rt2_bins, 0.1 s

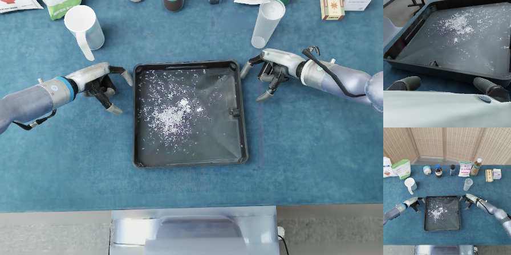R 430 -142 44, -49 75 -44, 87 40 -28, 74, tips -25 83 121, -44 148 131, -35 75 73, -49 70 65, -64 71 56. L 404 176 41, -31 -79 -53, 94 -19 -28, 80, tips 13 79 131, 29 150 142, 37 67 97, 46 70 74, 63 69 66. Camera 147 2 700, 26 0 -97, 1 -100 0

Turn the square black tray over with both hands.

0 133 126 143 124 122 130 15 127 126 129 128 130 127 128 128 128 128 128 128 128 128 128 132 132 140 133 123 127 24 128 128 128 128 128 128 128 128 128 128 128 128 128 128 128
